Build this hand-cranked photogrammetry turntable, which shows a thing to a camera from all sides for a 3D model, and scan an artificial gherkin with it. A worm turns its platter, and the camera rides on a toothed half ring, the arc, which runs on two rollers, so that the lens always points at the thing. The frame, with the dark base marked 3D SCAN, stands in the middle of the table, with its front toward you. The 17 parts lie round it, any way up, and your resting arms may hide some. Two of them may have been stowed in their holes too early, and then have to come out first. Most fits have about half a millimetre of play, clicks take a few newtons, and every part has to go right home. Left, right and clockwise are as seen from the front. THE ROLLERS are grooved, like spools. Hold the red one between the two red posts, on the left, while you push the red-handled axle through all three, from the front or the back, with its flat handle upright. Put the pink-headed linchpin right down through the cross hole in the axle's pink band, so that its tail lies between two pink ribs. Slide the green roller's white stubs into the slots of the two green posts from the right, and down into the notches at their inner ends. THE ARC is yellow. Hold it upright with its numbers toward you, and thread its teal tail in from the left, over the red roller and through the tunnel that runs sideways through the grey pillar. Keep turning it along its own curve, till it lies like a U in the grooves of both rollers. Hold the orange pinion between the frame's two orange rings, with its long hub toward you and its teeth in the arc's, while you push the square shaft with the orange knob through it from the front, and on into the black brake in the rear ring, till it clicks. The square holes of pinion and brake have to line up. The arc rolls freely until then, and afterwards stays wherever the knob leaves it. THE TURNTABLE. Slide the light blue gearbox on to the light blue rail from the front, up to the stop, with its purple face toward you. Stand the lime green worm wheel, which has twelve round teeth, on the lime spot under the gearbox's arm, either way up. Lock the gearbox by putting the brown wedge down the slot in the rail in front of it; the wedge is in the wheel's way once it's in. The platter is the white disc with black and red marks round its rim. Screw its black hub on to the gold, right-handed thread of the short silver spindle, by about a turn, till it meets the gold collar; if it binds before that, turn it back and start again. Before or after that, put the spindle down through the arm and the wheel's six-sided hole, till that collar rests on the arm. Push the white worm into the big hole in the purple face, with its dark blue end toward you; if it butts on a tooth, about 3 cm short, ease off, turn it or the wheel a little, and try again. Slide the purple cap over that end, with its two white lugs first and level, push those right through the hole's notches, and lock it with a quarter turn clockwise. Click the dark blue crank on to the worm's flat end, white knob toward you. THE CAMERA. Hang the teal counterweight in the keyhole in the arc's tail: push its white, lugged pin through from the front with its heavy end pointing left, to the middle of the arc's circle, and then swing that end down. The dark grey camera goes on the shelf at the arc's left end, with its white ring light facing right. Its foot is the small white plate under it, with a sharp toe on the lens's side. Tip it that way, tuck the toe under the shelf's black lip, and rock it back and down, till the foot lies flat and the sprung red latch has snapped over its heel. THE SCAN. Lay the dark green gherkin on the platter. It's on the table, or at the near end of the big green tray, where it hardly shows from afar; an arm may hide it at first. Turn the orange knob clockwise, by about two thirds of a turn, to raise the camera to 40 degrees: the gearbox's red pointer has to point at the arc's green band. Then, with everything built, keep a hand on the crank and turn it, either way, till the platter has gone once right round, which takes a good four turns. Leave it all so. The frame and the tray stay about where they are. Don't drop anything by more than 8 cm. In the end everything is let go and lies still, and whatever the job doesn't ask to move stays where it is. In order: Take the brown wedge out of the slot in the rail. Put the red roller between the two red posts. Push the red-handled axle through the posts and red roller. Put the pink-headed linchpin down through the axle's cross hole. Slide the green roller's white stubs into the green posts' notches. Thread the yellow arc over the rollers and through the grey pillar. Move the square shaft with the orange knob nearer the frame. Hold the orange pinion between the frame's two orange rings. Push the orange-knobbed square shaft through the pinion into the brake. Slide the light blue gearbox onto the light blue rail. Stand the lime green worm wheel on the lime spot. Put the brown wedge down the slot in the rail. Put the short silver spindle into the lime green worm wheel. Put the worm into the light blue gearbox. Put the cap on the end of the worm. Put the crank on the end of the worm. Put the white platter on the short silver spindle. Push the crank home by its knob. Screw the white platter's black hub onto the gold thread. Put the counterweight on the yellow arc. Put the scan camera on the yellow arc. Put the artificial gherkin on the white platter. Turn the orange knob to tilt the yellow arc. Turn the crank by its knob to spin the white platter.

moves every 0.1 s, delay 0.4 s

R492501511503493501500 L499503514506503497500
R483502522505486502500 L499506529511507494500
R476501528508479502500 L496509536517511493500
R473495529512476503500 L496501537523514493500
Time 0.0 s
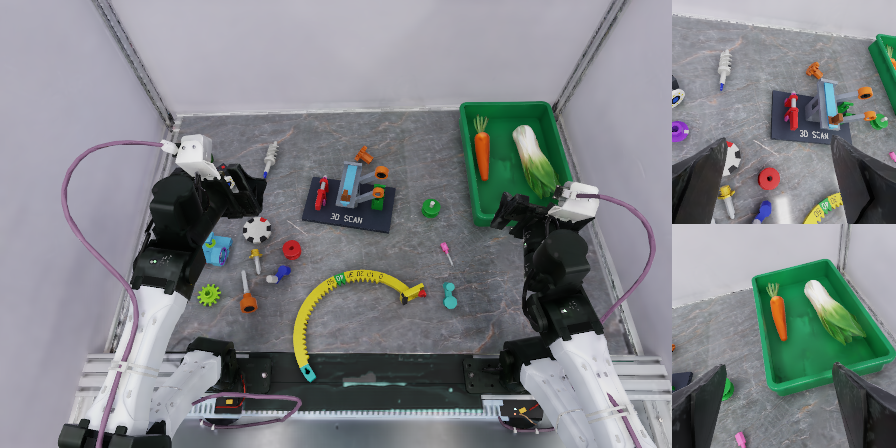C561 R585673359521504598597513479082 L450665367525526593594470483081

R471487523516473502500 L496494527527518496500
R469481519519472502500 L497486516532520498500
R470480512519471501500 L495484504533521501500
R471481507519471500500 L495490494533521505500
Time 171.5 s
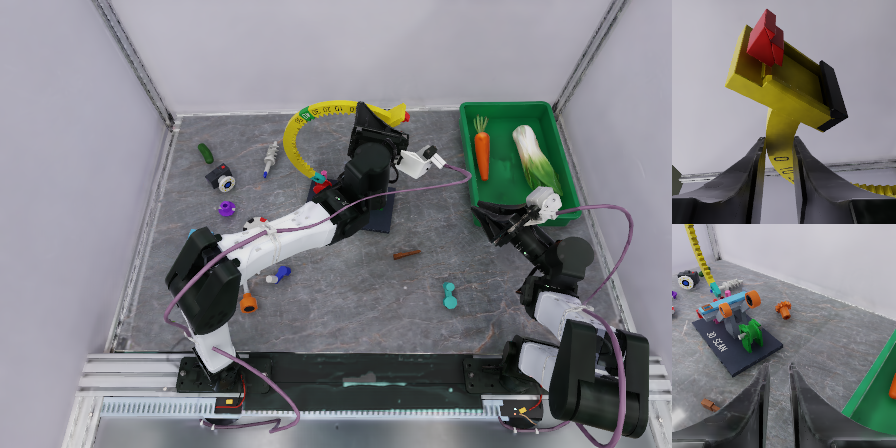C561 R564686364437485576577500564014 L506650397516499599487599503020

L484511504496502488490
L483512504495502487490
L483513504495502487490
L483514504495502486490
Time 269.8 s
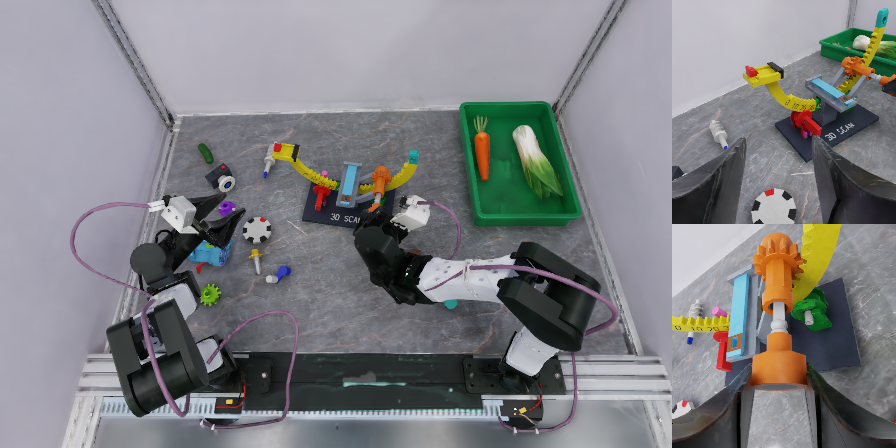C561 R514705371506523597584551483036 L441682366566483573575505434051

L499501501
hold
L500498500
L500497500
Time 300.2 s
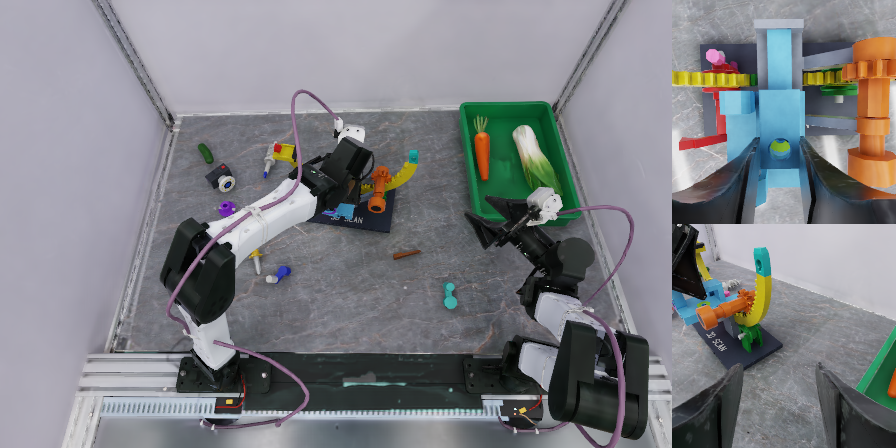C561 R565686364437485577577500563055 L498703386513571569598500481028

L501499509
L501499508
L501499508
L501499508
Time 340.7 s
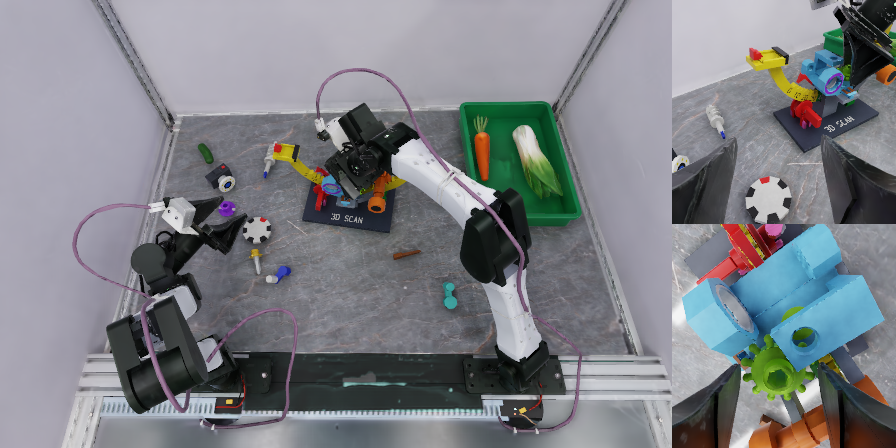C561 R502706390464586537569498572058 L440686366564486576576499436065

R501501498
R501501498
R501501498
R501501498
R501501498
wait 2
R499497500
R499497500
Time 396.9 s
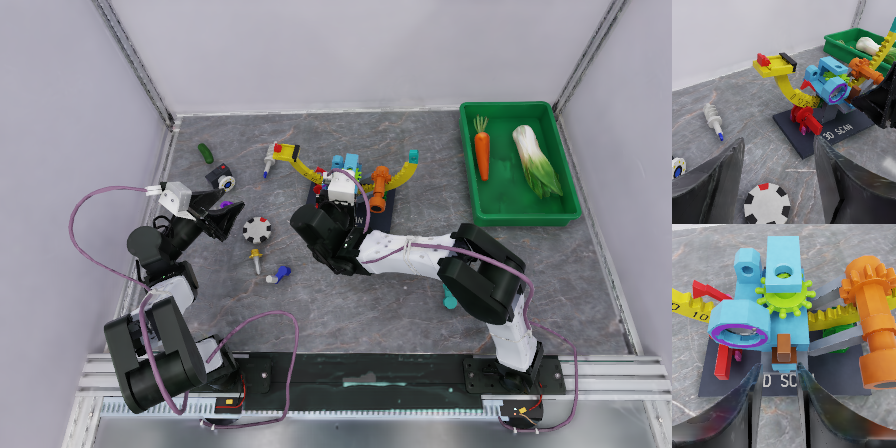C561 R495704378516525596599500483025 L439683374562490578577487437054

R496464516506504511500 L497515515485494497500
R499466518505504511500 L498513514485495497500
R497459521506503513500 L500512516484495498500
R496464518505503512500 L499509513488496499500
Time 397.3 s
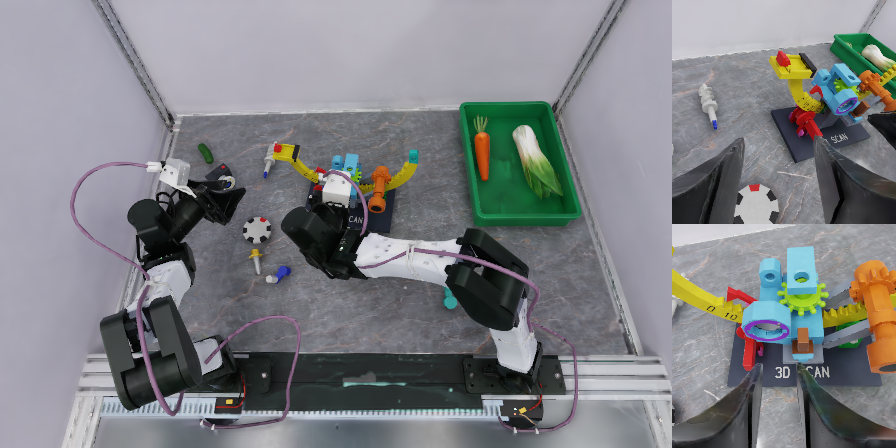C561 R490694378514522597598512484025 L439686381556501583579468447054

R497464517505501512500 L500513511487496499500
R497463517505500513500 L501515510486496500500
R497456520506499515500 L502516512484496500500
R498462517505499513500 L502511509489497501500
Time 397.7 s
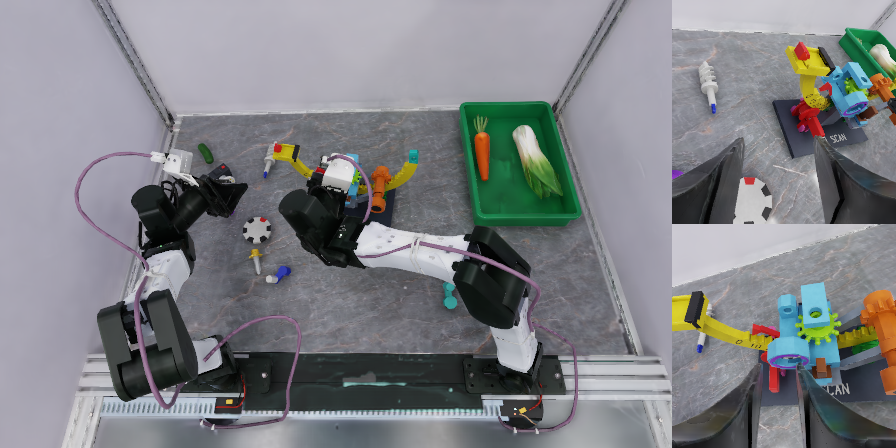C561 R489685383515519597596523481025 L439689384552511585580458456054

R500459518506499514500 L501512507488496501500
R501458518506498514500 L502515506487496501500
R501452522507497516500 L503515508485496502500
R501460518506498513500 L502511506489498502500
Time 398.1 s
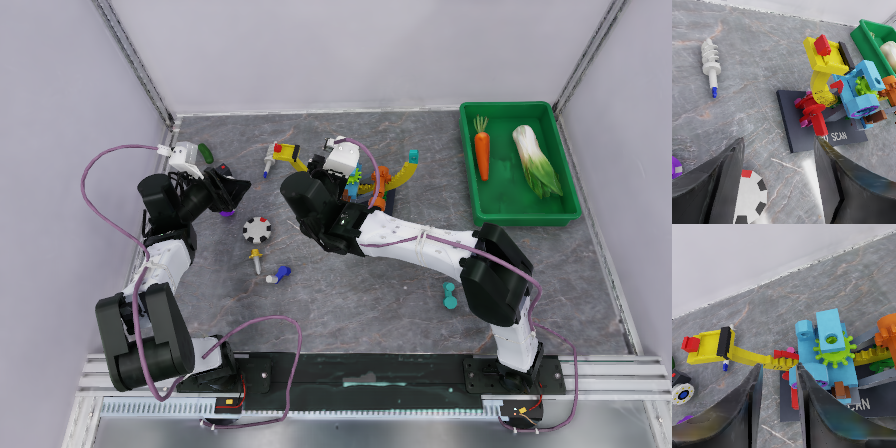C561 R489676387513516598593533482025 L439693387550522584580452465054

R504458518507497513500 L502513504488497502500
R505457517508496513500 L502514502486497503500
R507452521509496514500 L504516503484497503500
R512446523510496515500 L505517501483498504500
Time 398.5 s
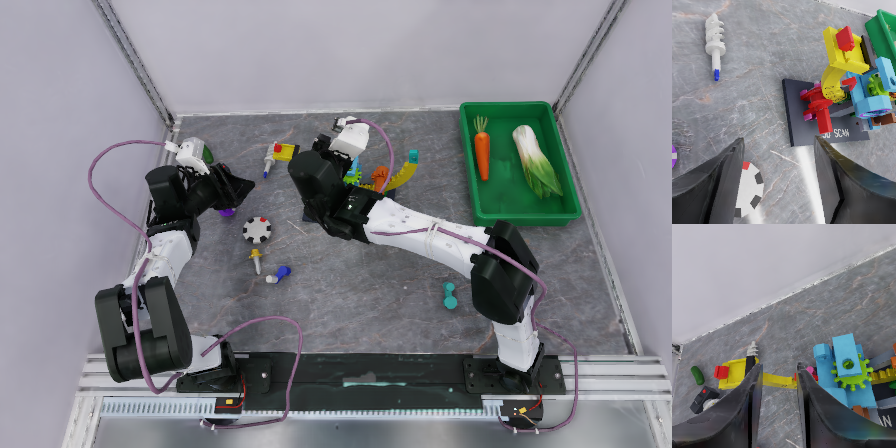C561 R490666392511514598589543484025 L441698388546534582582448475054

R515443523511495515500 L504519498483498504500
R516445522511494513500 L503521496482498505500
R519447521512493512500 L503520494482498506500
R520449521512492510500 L503519493483498507500
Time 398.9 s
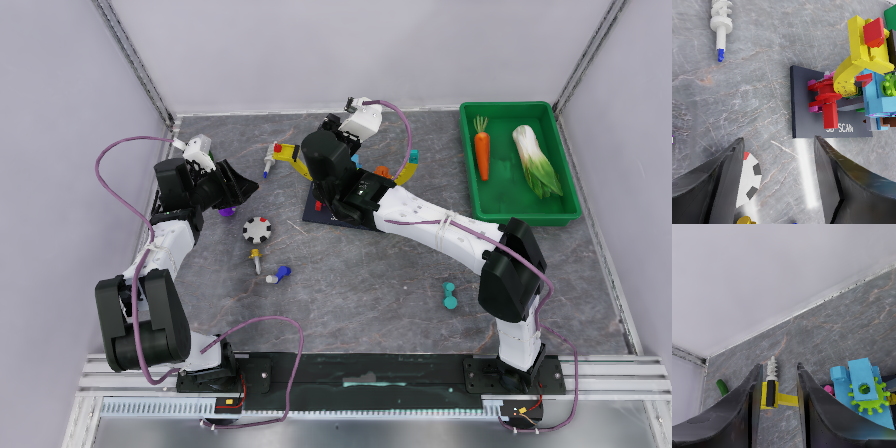C561 R492657397508510599584552488025 L442702389543546578583446485054

R521451520513491509500 L503518491483498507500
R525454519513491506500 L502518489483499507500
R527457518514490504500 L502517489482499507500
R528461516514489501500 L501517488482499508500
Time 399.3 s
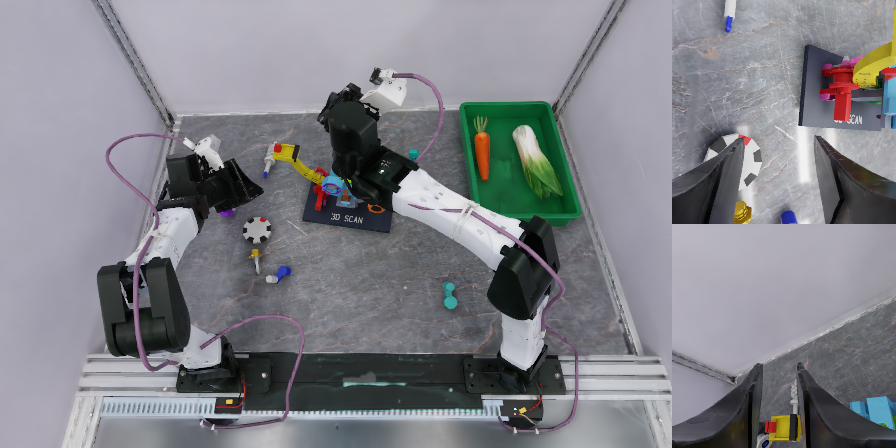C561 R500644404504503600578562495025 L443708388539561569585448497054

R531470514514489498500 L502515485482500508500
R533478512514488494500 L501515483482500509500
R533484511513488492500 L500514482483500509500
R533491508513487490500 L499513481483501509500
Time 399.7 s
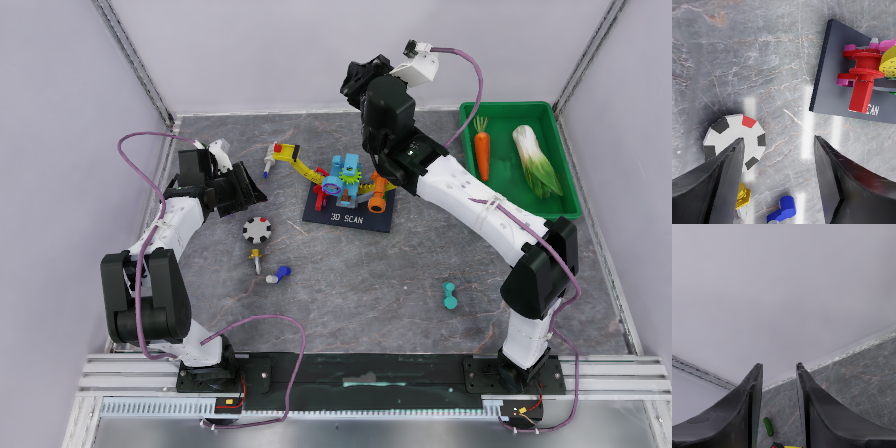C561 R510632410499493600574567505025 L444713385534574558588454507054

R533494504514487489500 L498512480482501509500
R533499500514487487500 L498511480482501509500
R531503496514487486500 L498510478482502510500
R529507492513487486500 L497510476482502510500
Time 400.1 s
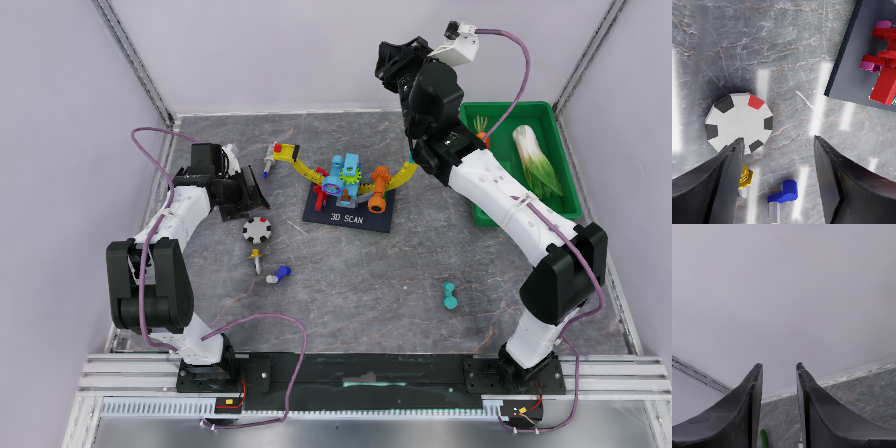C561 R524628414492484598576564516025 L445717381528585545592463514054

R528510489513487485500 L496508475482502511500
R526514486512488485500 L495507475482502511500
R524516483512488485500 L494505474482502511500
R522519482511489485500 L494505474482502511500
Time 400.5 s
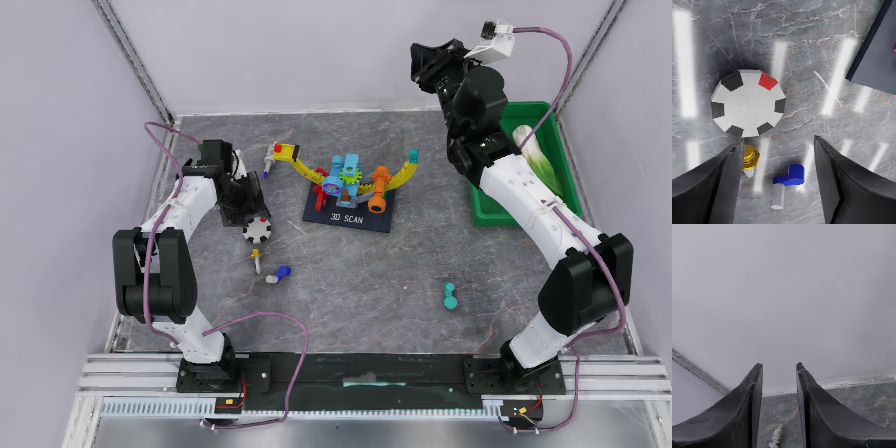C561 R538632414482480596580554526025 L445721376520593531595473518054

R520520479511489485500 L492504472482502510500
R519521478510490485500 L491503472481502510500
R518523476510490486500 L490501471481501510500
R516524475510490486500 L492500477485501508500
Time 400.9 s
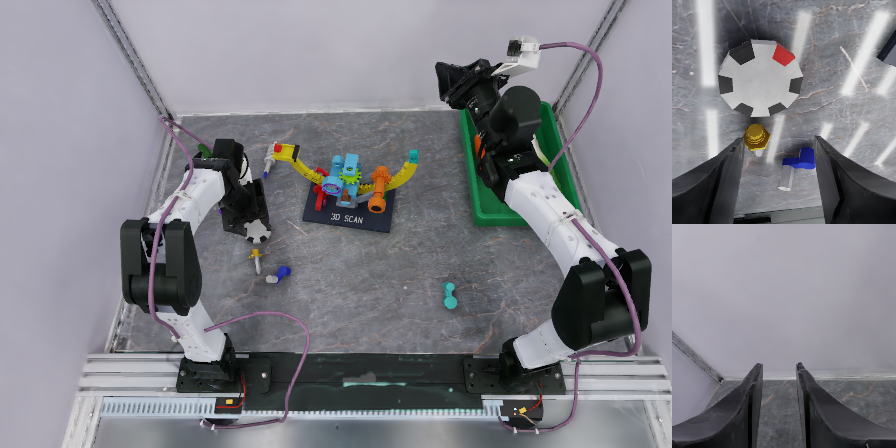C561 R549640410472479594583544535025 L444723370512598516597485519054

R514525474509490487500 L495499483490501505500
R513526473509491487500 L497497488494501503500
R511526471509491487500 L498497492496501502500
R510527470509491487500 L499497494496500502500
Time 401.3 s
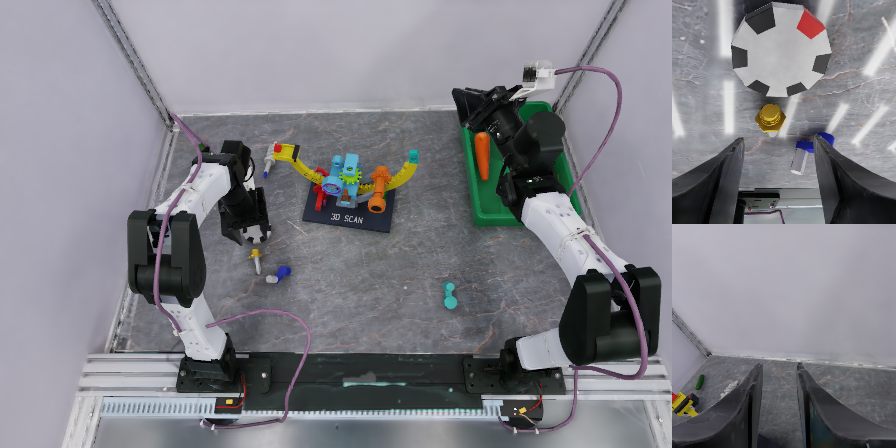C561 R557650403463480591584534542025 L442724365503600502598496519054

R509528470508491487500 L500497495497500501500
R505517479508493490500 L500498496497500501500
R503518478508493491500 L500499497
R503520476508494491500 L500500498
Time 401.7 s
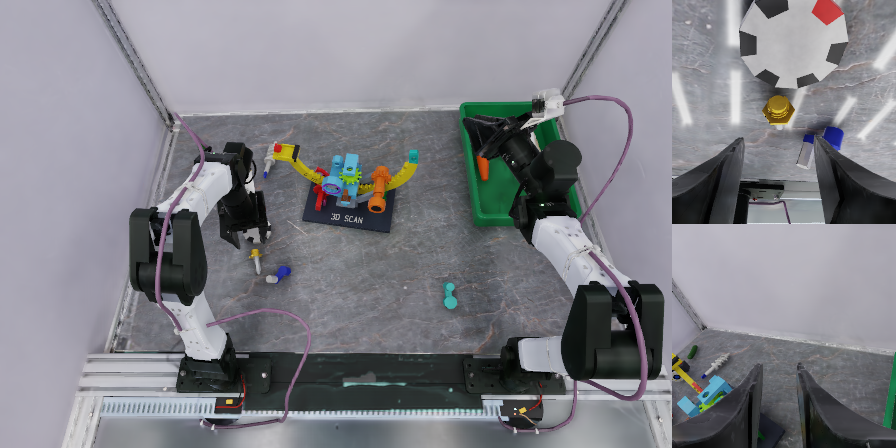C561 R562660394455483588584526548025 L441724363501600499598499519054

R506528470507494490500
R505520478506495491500
R502517477507494491500
R500520474508494491500
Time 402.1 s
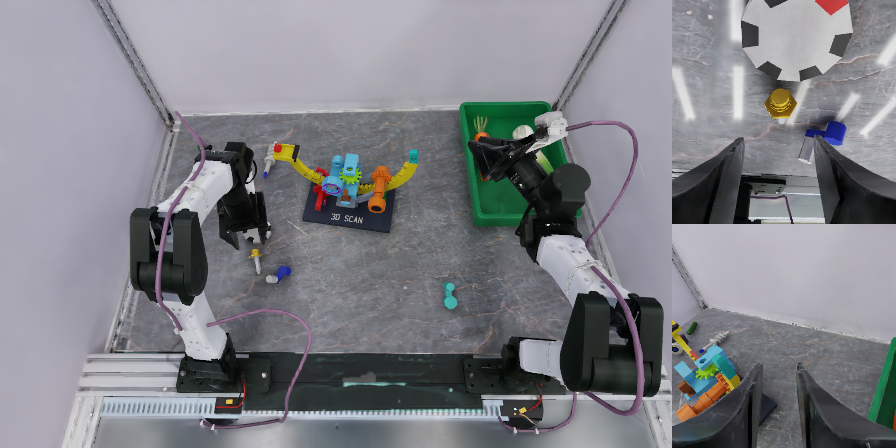C561 R564667387449484585582520553025 L441723362500600497598500519054

R501527469507494491500
R501522476506495492500
R499514480507495492500
R498510482508496492500
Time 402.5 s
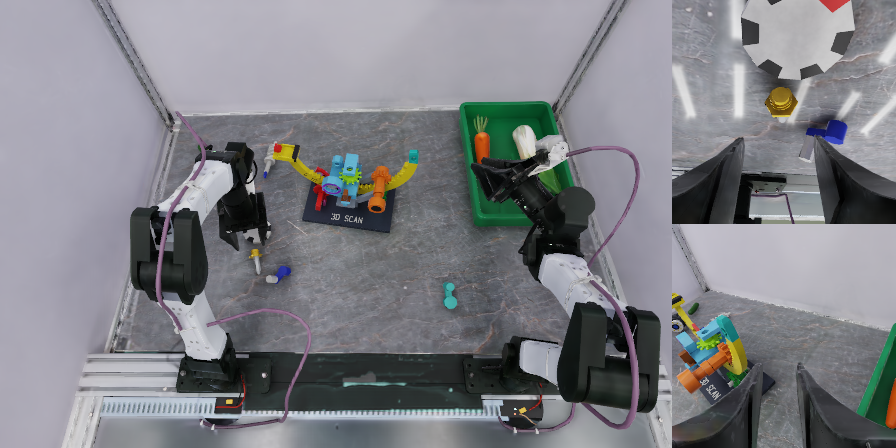C561 R565674379445485582581515557025 L441723362500600496598500519054

R498512481507497493500
R498512484506497494500
R499510487506498495500
R500509490505498495500
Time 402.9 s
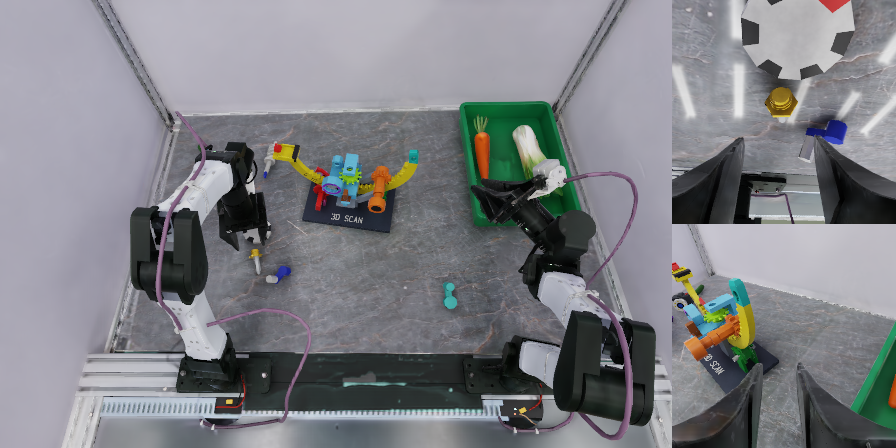C561 R565680371441486580579510560025 L441723362500600496598500519054

R500508491505499495500
R500507492505499495500
R500507492504499496500
R501509492503499496500
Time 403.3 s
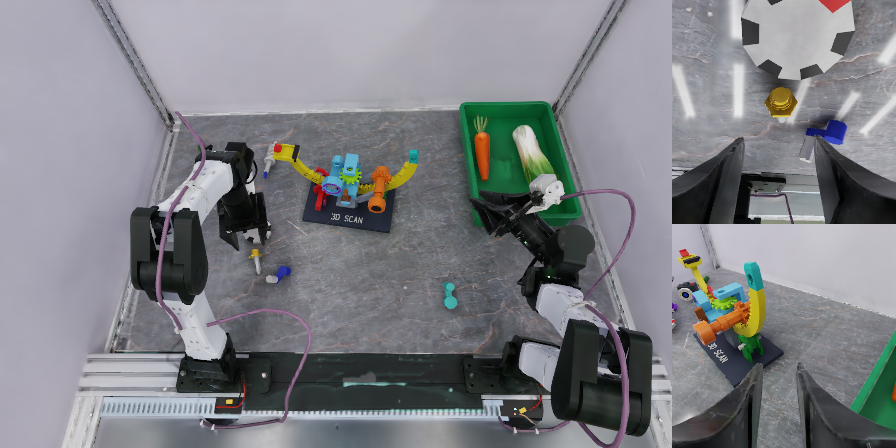C561 R564684367439486578578506562025 L441723362500600496598500519054

R501507495503499496500
R501505497503499497500
R501504499503500497500
R502505499502500498500
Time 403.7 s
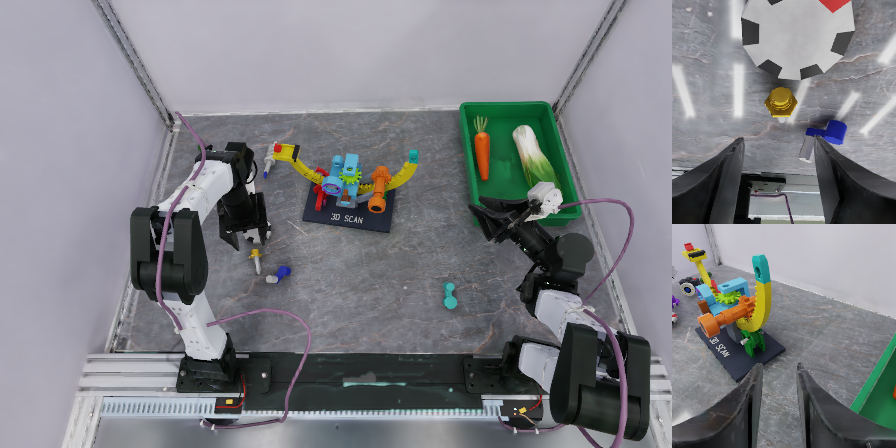C561 R564685364438485577577503563025 L441723362500600496598500519054

R502506500
R502506500
R502506500
R501505500
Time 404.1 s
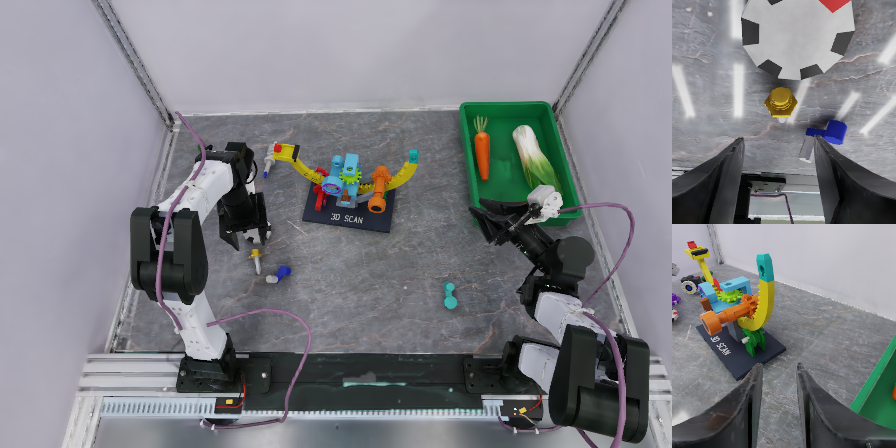C561 R564684364437484576577501564025 L441723362500600496598500519054

R501502500
hold
hold
hold
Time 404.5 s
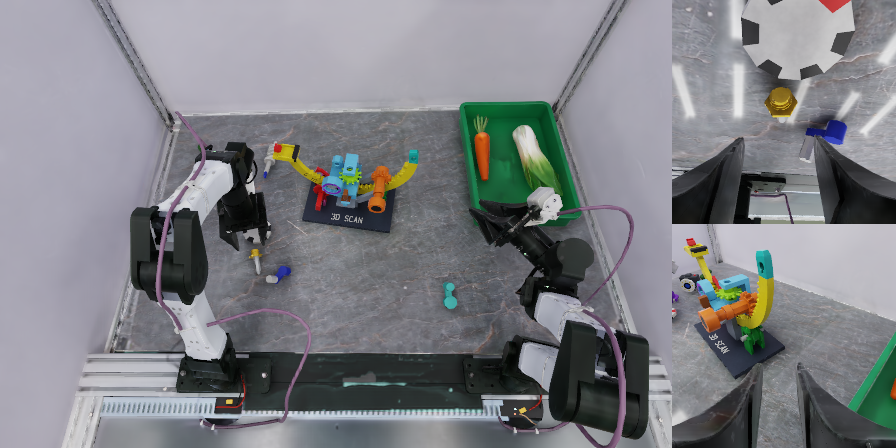C561 R564686363437485576577500564025 L441723362500600496598500519054

hold
L500509501501499500485
L500516502502498500485
L500519502502498501489
L500522499
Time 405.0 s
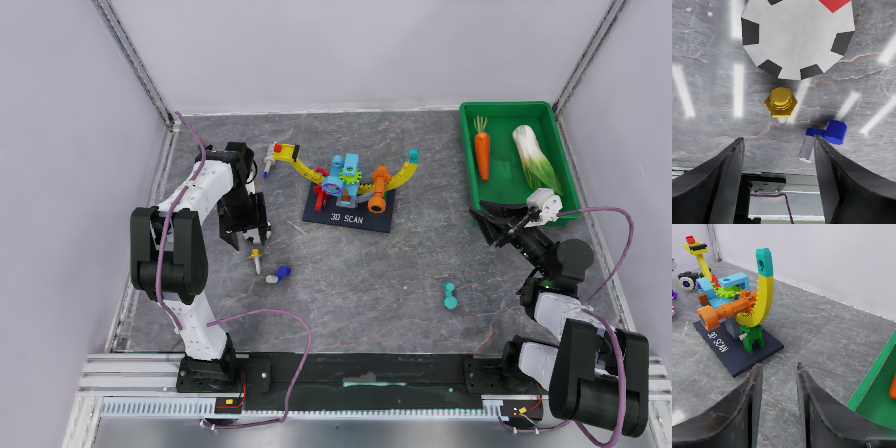C561 R564686363437484576577499564025 L441723362500600496598500519054

L499520499
L499518499
L499514499
L498513498
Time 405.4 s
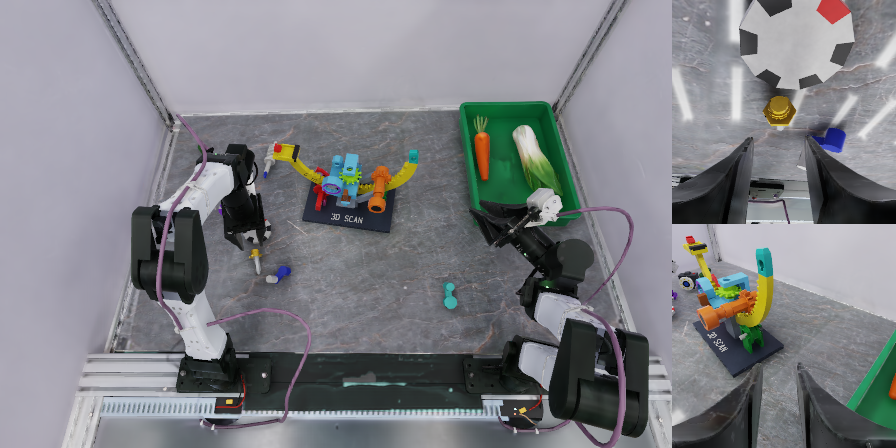C561 R564686363437484576577499564025 L441726362500600498598500520039

L498514497
L498515496
L498516496
L498513497
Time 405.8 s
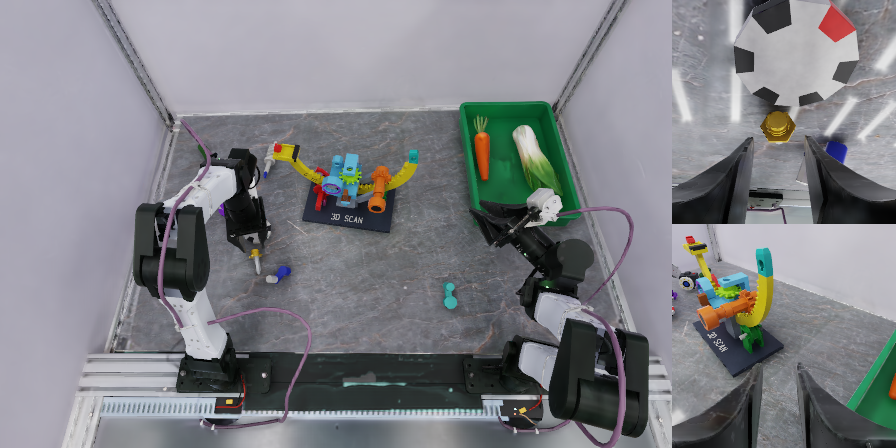C561 R564686363437484576577499564025 L442730363500600498598500520039

L498510496
L498507496
L498506495
L498506495
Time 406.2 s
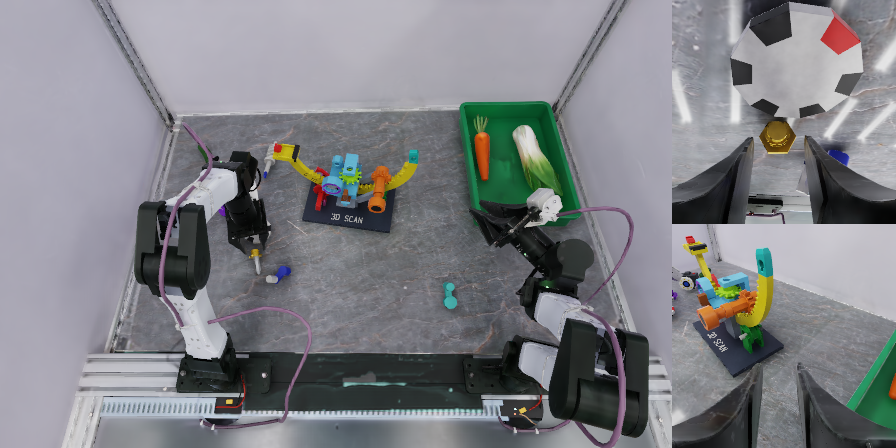C561 R564686363437484576577499564025 L442732363500600498598500520039

L498505495
L498504496
L499502498
hold
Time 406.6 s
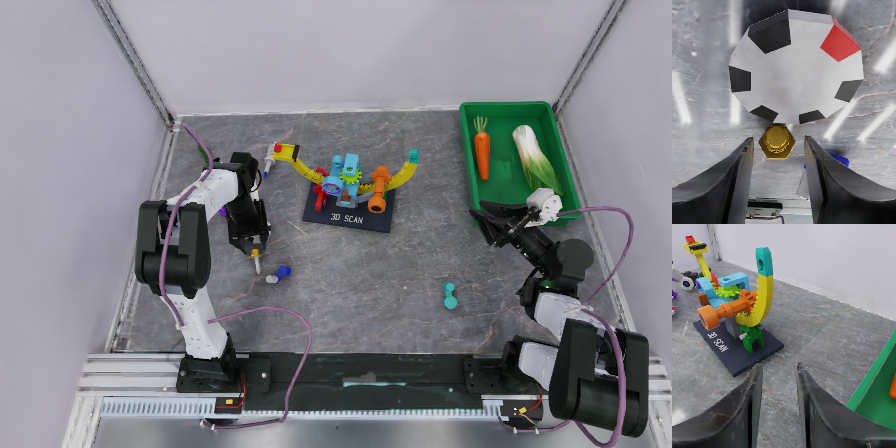C561 R564686363437485576577500564025 L441733363500600499598500520039

hold
L500500500500499500468
L500499500500499499468
L500499500500499500477
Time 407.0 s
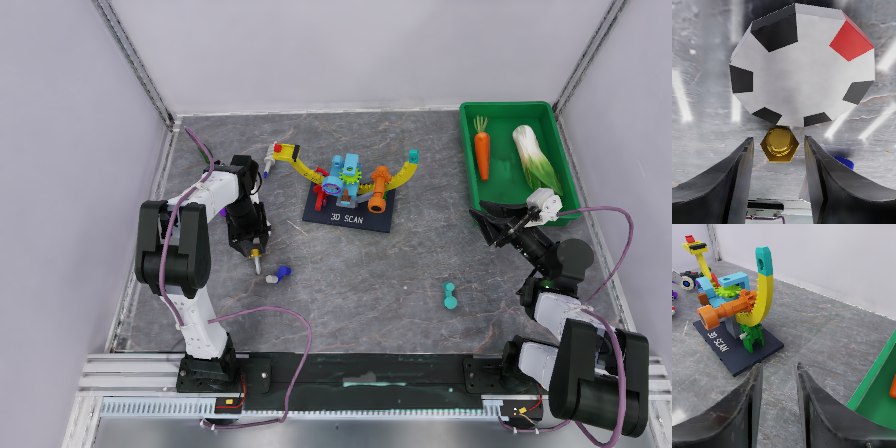C561 R564686363437485576577500564025 L441734362499600498598501521039

L500499500500500500477
L500499500500500500477
hold
hold
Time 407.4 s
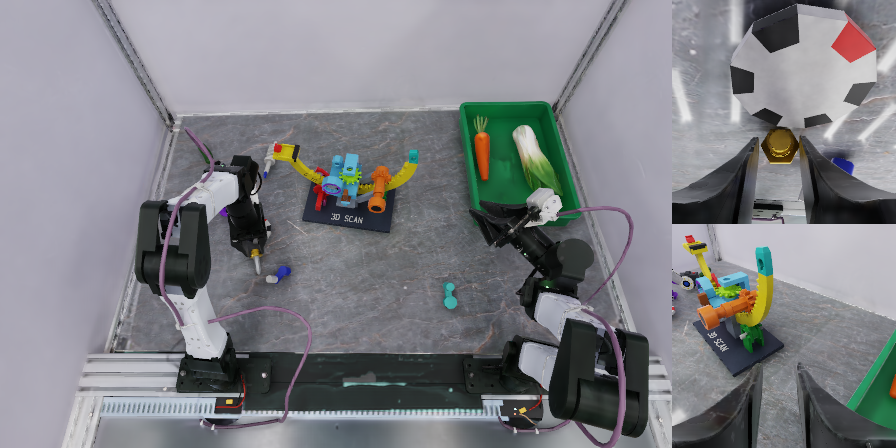C561 R564686363437485576577500564025 L441734362499600498598501521031

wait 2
L500487500
L500475499
L506456505505501498490
L512439512511501497490
L519428520516504495490
L524425525518506494490
L527430528518509492490
L529435528517512491490
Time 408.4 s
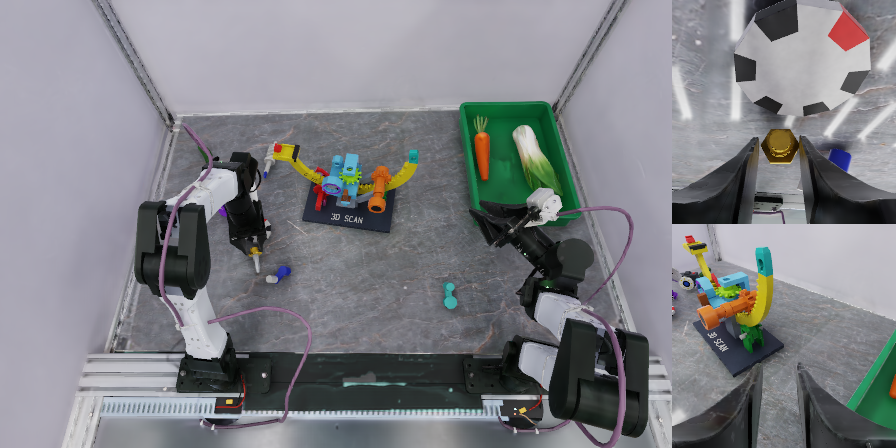C561 R564686363437485576577500564025 L442728364500600500598500521031

L530440528517515491490
L532442529519518491490
L532447529519520492490
L532452529519520492490
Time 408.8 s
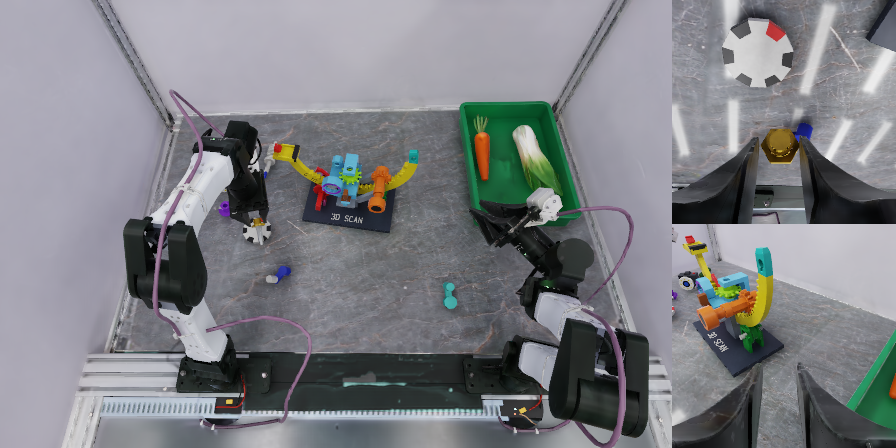C561 R564686363437485576577500564025 L448707374505598519599492515031

L533457530519521493490
L535463531519521494490
L537467533520522494490
L539467536523522494490
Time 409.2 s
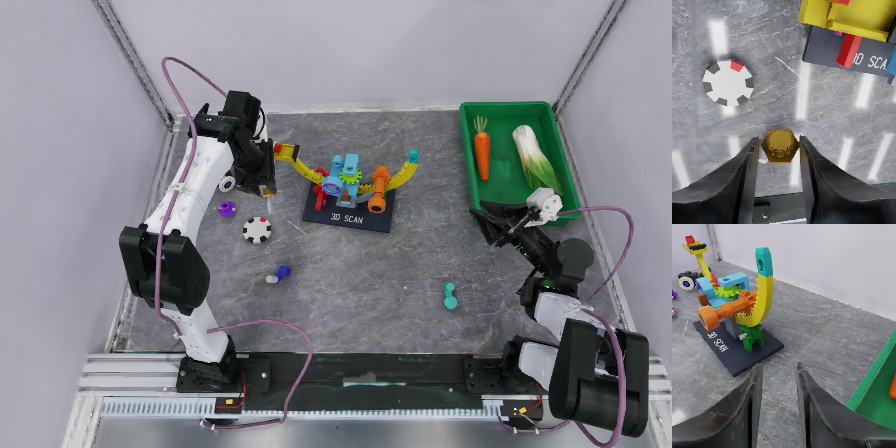C561 R564686363437485576577500564025 L457691383516592537599484499031

L540466537525522493490
L541465538527521493490
L543466538528521493490
L544466538529521493490
